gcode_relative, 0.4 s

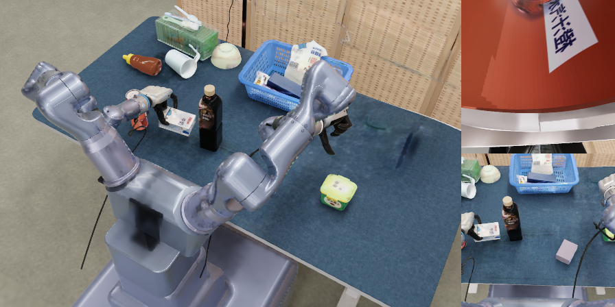R 431 -293 182, 1 -12 -99, 99 10 0, 89, tips -37 79 129, -49 152 135, -46 76 90, -56 72 72, -63 75 50. L 349 235 88, 17 -60 -78, 98 21 5, 60, tips 26 88 122, 46 136 137, 39 78 83, 46 79 64, 56 80 46. Camera -506 -483 1207, 56 32 -77, 50 -87 0

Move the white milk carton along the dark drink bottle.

T1 G91 G1 X0.0 Y0.0 Z0.0 A0.0 B0.0 C0.0 S96.2
T2 G91 G1 X42.3 Y8.0 Z-2.1 A2.8 B-0.9 C1.4 S15.6
